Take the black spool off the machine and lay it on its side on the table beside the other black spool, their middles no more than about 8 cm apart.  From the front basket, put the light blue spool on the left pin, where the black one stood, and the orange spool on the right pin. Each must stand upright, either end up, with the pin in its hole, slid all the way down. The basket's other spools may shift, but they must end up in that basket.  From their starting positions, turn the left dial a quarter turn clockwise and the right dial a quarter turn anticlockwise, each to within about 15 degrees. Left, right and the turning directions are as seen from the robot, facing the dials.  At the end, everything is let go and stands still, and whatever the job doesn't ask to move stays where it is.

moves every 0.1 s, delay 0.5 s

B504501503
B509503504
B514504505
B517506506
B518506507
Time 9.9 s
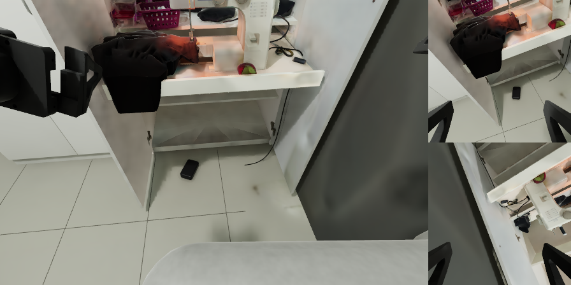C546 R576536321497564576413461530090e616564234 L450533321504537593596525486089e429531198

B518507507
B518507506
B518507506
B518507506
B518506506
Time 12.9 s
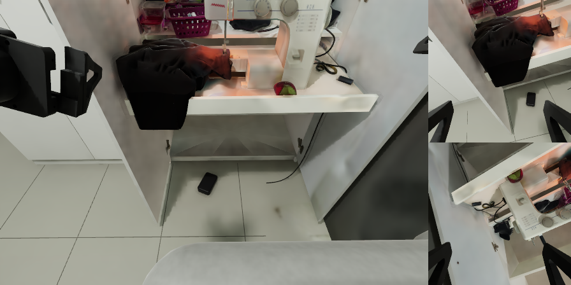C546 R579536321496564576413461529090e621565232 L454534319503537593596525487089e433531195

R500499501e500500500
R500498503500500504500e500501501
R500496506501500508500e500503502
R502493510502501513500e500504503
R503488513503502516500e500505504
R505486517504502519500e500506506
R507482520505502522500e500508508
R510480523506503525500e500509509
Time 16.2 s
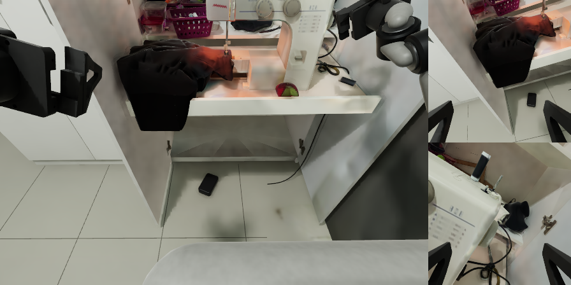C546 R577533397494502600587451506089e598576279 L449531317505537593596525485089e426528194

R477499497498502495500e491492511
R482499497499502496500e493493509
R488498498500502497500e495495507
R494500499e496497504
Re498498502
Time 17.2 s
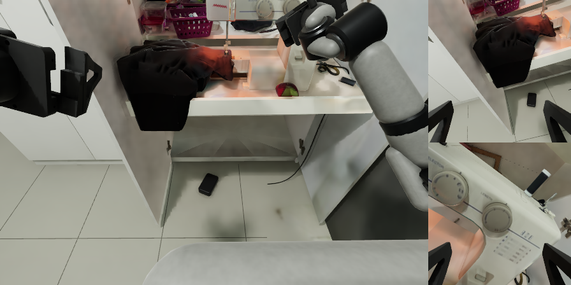C546 R551537396500511599582444506089e590571291 L449531317505537593596525485089e426528194

hold
Le506488494
Le514475489
L501503500e515472489
L499509499497500499500e510479493
L502498499e507481494
L503486500504501502500e507476493
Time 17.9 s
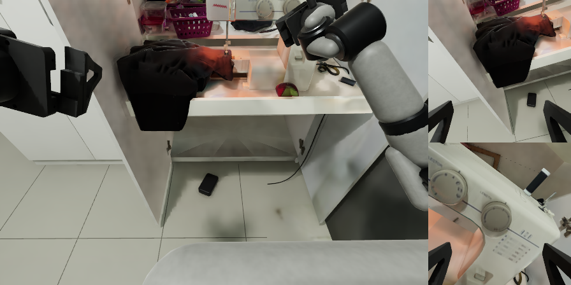C546 R551537396501511599582443505089e590570291 L449530317505537593596525485089e427526193

R500497500 L503484501504501502500e507470494
R501498500 L501491500e507468495
L499493500e506468496
R500504499 L500495500e506466497
R500503499 Le505462499
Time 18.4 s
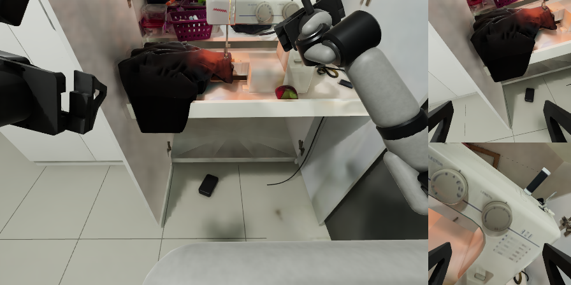C546 R546542402499512599582443507089e587572296 L446537320503538592596524487089e430522194

R500502499 Le504458501
R500503499 L501502499e503455504
R500505499 L501504498e502453508
R499505499 L500504498e500451511
R500505500 L501506498e498450516
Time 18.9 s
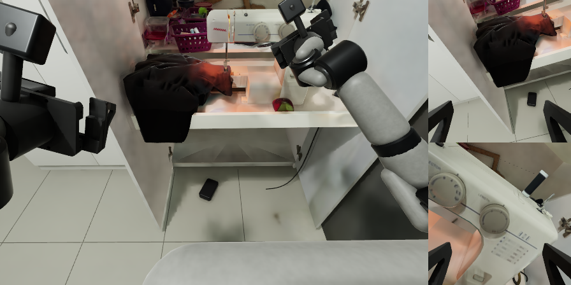C546 R551553398501511599582443506089e590578287 L449548318504537593596525485089e433522191

R500504500 L501505498e496449521
R500504499 L503506498e493449526
R499505499 L502503499e491449531
R500503500 L502503499e489450535
R500503500 L503503498e488458534
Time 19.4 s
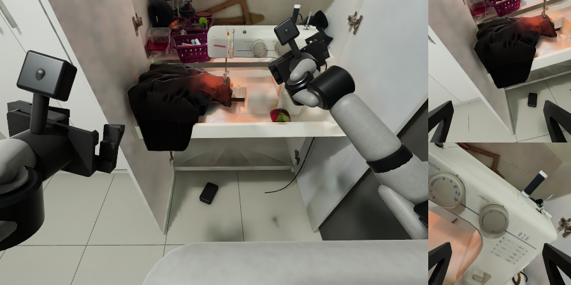C546 R553564398501512599582443506089e592582283 L450558318504537593596525486089e436514194

R499502499 L503504498
R499503499 L501502500
R499504500 L499503500
R499505500 L500504499
R500504500 L500504500
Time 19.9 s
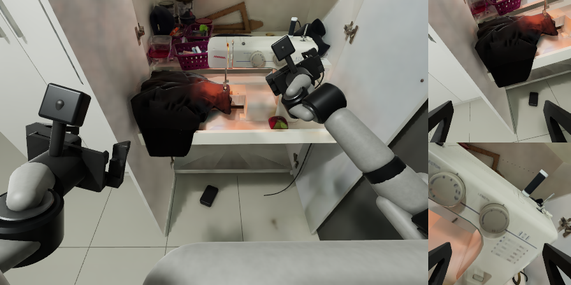C546 R553570400500511599582443506089e592583282 L451566318504539592596526486089e434504203

L500501500
hold
hold
hold
hold
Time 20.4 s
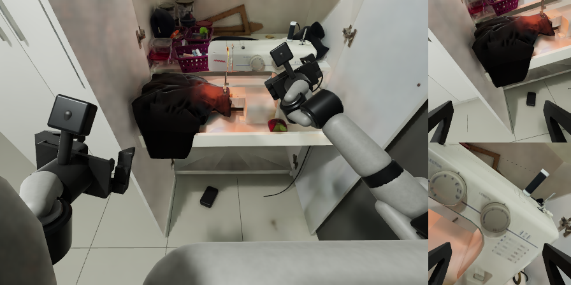C546 R554577397501512599582443506089e593588279 L453572317505538593596525485089e433505206

hold
R500499505500500500477
R500500510500500500477
R499501518499500500490e482505509
R497496522e477507511
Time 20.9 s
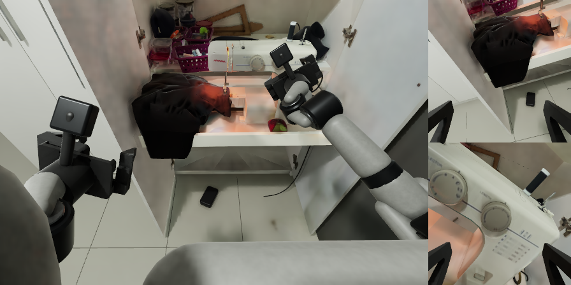C546 R554577397501511599582443506089e592588279 L453572317505538593596525484089e432505207

R497496520
R498499516
R499496514
R498493513e481506505
R499493511e479509503
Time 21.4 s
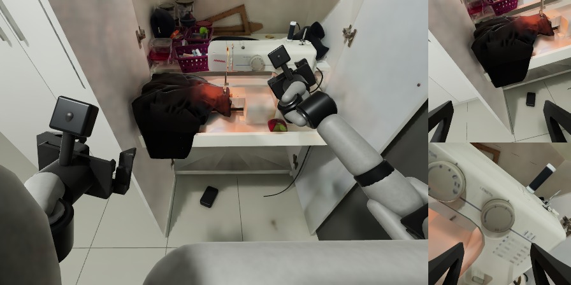C546 R554579403502512599582442505066e589589281 L453572317505537593596525485089e432505207

R498497508
R497503505
R499501505
R499497507e488503503
R499497508500500500500e485503503
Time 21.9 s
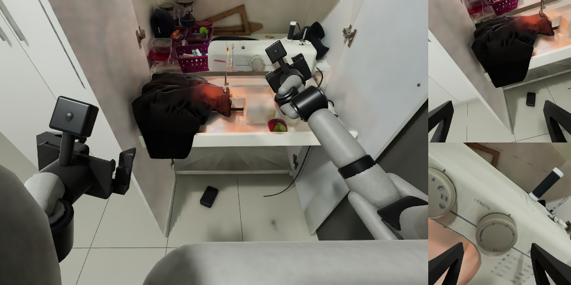C546 R555578410503511599581442504066e582591284 L453572317505537593596525485089e432505207

R499496505500500502467
R499501502499500501467
R500499501500499501480
R500499501500499501490
R500499501500500500490
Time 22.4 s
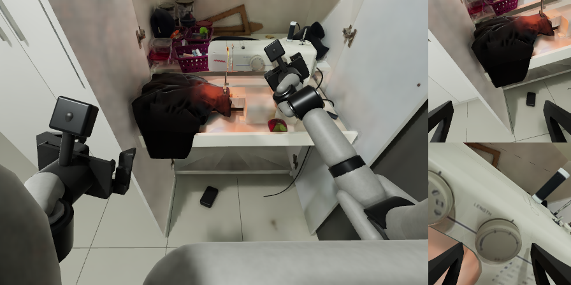C546 R554580413503511599581442504066e578592285 L453572317505537593596525485089e432505207

R500499501499500500490
R500499501499498484490
R500499501499496468490
R501499501498494456490
R502499501497494450490
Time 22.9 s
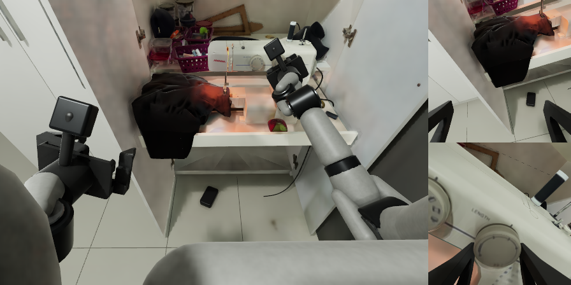C546 R554580413502511599582443504044e578591286 L453572317505537593596525485089e432505207

R502499501497494447490
R501499501497494448490
R502498501498495450490
R502497501498495453490
R501498501498496463490
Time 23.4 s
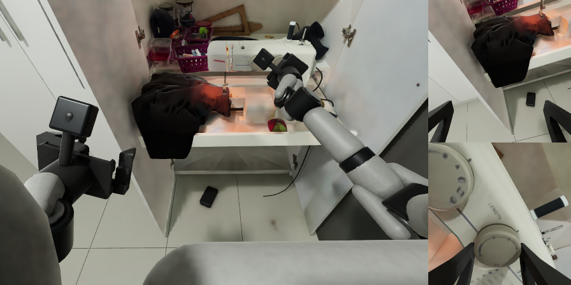C546 R554580413502510599536407509044e587581289 L453572317505537593596525485089e432505207

R501498501498497472490
R501499501498499486490
R501500501498500496490
hold
hold
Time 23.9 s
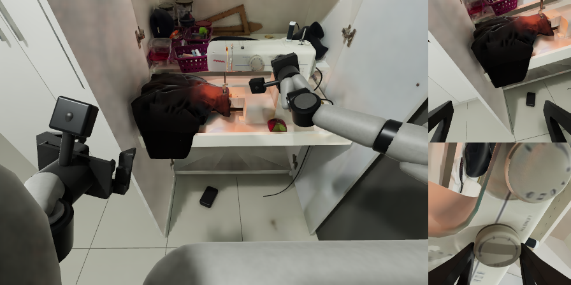C546 R553579413502509600453412509044e596560293 L453572317505537593596525485089e432505207

R500501501498500500518
R501501501498500500518
R501500501498501500513
R501497500
R500496500
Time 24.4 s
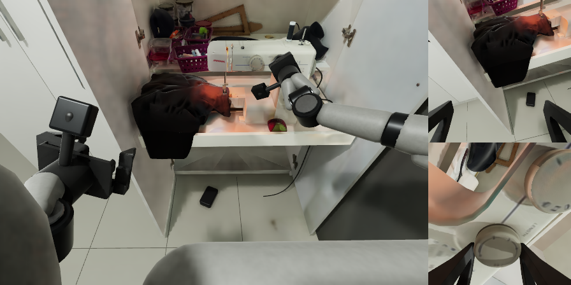C546 R554579413501509600442419508044e597555294 L453572317505537593596525485089e432505207

R500498500
hold
R500498494500500500515
R499497489500500500515
R494496482501500501509
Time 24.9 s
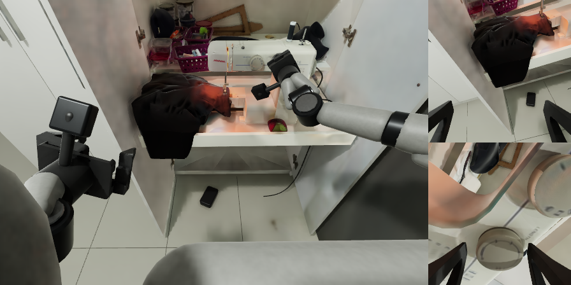C546 R554580413502512599442419510059e597554294 L453572317505537593596525485089e432505207

R491494479
R477494483501500502500
R469493491
R471492496501500502500
R472494502
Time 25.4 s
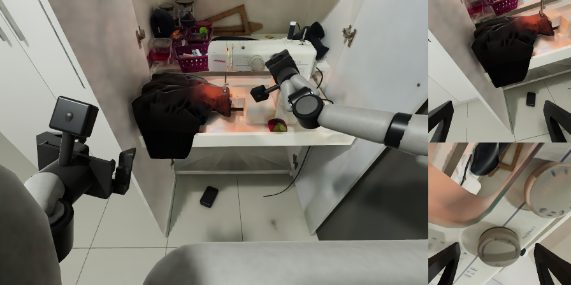C546 R552580409501512599442419511073e597554293 L453572317505537593596525485089e432505207

R479495507501500502500
R482497509
R489497505
R497496508
R501496512
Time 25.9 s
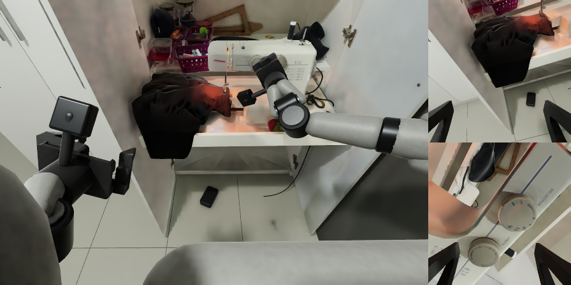C546 R540580404501513599445418511074e595555295 L453572317505537593596525485089e432505207

R501497512
R496499508
R496498506
R499497507
R499498508
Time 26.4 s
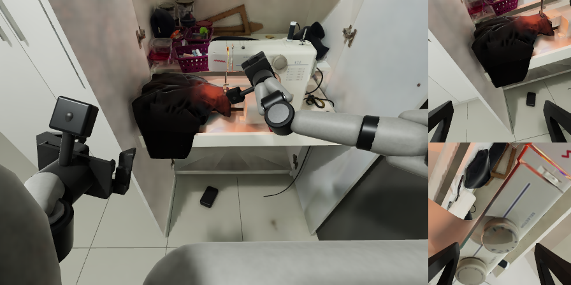C546 R536580409502513599446417512074e590557298 L453572317505537593596525485089e432505207

R499499508
R498499505
R499500502501500500460
R499500501501500500460
R500500500501500500473
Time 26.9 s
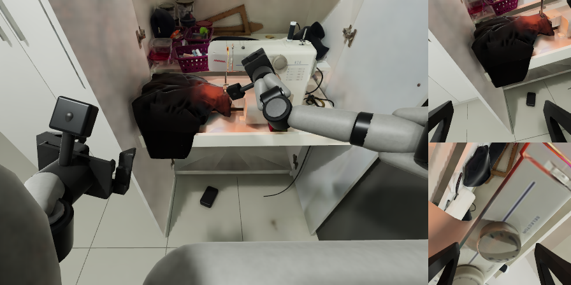C546 R535579412502513599445417512074e588557299 L453572317505537593596525485089e432505207

R500499500501500501491
R500499500501500501491
R500500500500499500491
R499499500501501516490
R500498500502504532490
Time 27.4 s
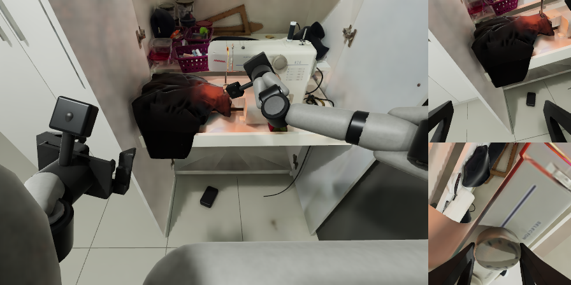C546 R535580413502513599445417512043e586560299 L453572317505537593596525485089e432505207

R499500500502505544490
R500500500502506550490
R500500500502507553490
R500501499501507552490
R500501499501506550490
R500501499502506549490
R500500500501505539490
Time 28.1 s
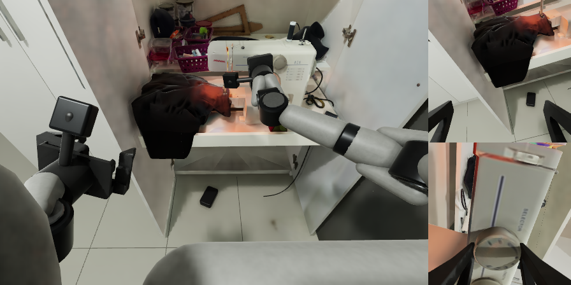C546 R535580413502512599501401512043e581573296 L453572317505537593596525485089e432505207

R500500500501504529490
R499500500501502515490
R500500500501501505490
hold
hold
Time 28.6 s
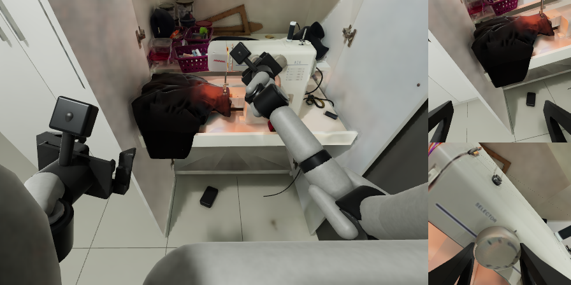C546 R535580413502513599576436507043e566592290 L453572317505537593596525485089e432505207

R500500500500500501520
R500500500500500501520
R501500500500500500515
hold
hold
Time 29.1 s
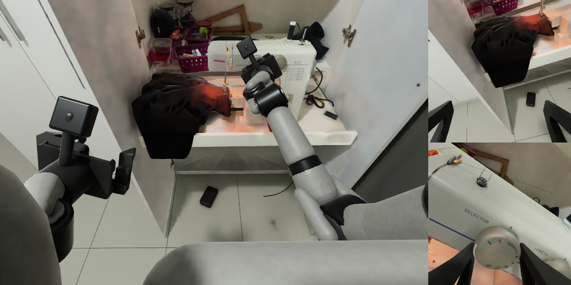C546 R535580413502512599584446505043e559595288 L453572317505537593596525485089e432505207

hold
hold
R501498495500501500507
R500498491500501500507
R503495483500500501500
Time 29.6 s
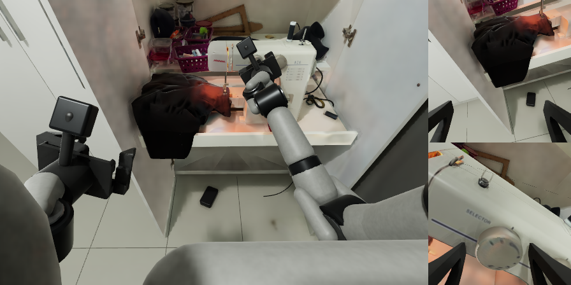C546 R535580413501512599584446505062e560595287 L453572317505537593596525485089e432505207

R504493477500499501500
R512489479501496501500e511511482
R517486483501494502500e515509484
R530479491502494502500
R534472497503492503500
R532470502503491503500
R529472505503491503500
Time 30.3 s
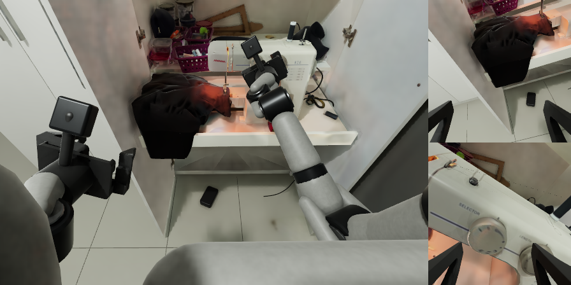C546 R537576406500510599585448506067e563598283 L453572317505537593596525485089e432505207

R525478513503492502477
R522479520503493502477
R512489516501494502488
R509491516500495501500
R507493518500495501500
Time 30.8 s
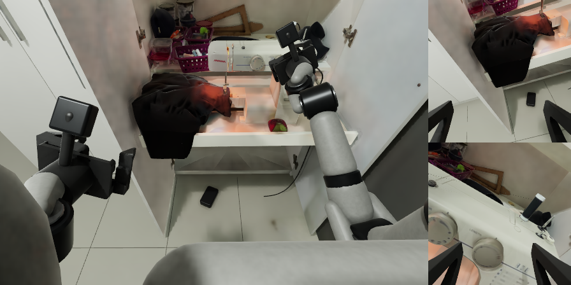C546 R555566405488506599587453513067e571599280 L453572317505537593596525485089e432505207

R509492518501496501500
R505491514501496501500
R500494509500497501500
R501493507501498501500
R500494507501497501500
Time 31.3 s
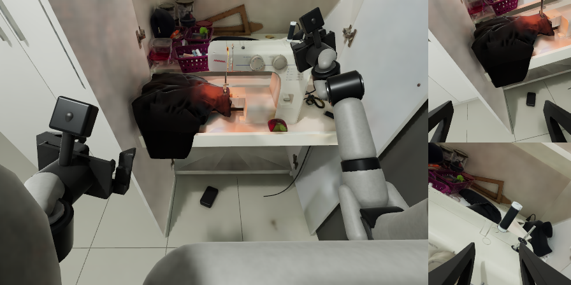C546 R565562414481503598588456519043e574595285 L453572317505537593596525485089e432505207

R501495507
R501494507
R500493506500497500500
R500493506500497500500
R501494506
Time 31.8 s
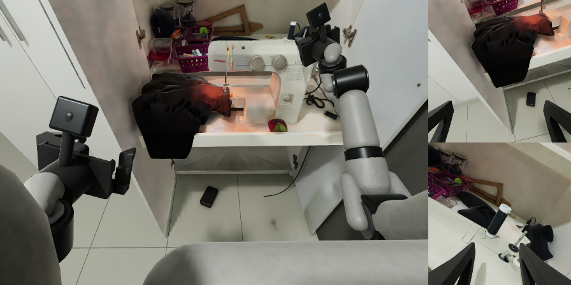C546 R568561419478501598588457521043e575591289 L453572317505537593596525485089e432505207

R499495503
R497495501
R496495500
R496495500
R496495500
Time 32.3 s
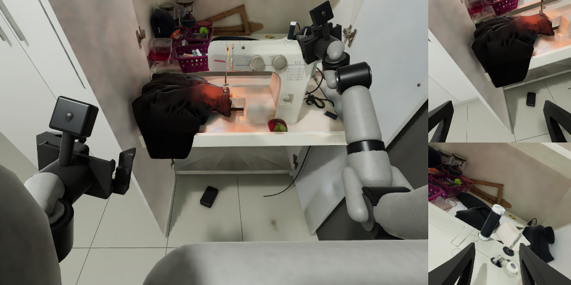C546 R570561422476502597588457522043e575589291 L453572317505537593596525485089e432505207

R496495500
R497496500
R498497500
R498498500
R499499500
hold
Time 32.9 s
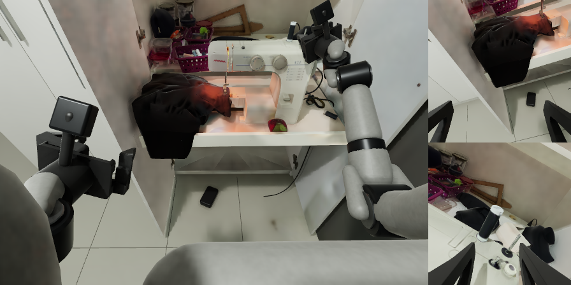C546 R570560423476502597588457523043e575588291 L453572317505537593596525485089e432505207

hold
R499500502500500503490
R499500504499500504490
R498500509498500508494
R499499513498500511500
R496499516497500514500
R495499518496501516500
R495498519496501516500
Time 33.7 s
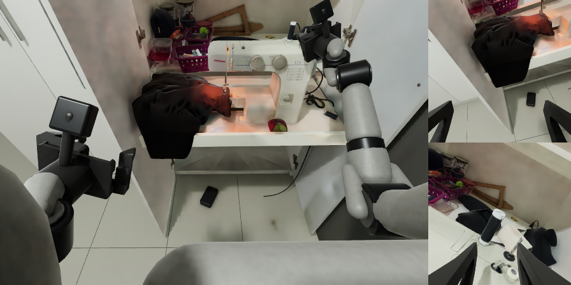C546 R568560423474501597588460524033e574587293 L453572317505537593596525485089e432505207

R496499517496501514500
R499499512497502510500
R500499509498502507500
R500500509498501505500
R501500508499501504500
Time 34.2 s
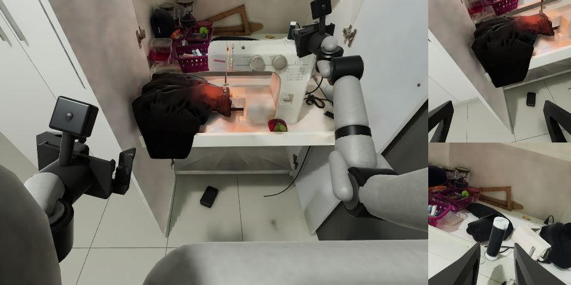C546 R565560431473500596595484527033e568583298 L453572317505537593596525485089e432505207

R501499507499502504500
R501498507500502503500
R501498508
R502498506
R503498503500502500468
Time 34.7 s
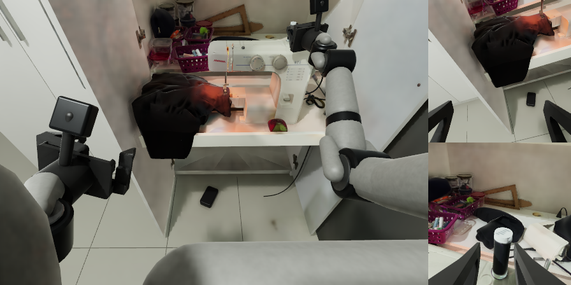C546 R564561436473501596596497527033e563577303 L453572317505537593596525485089e432505207

R504498501500501500468
R501499501500500500483
R501501501500500500488
R500501500500501500486
R501501500500501500485
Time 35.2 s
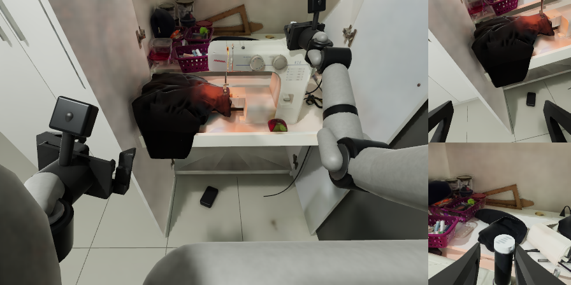C546 R564561439474501597597500526018e562573305 L453572317505537593596525485089e432505207

R501501500499500500485
R500499500500500500485
hold
hold
hold
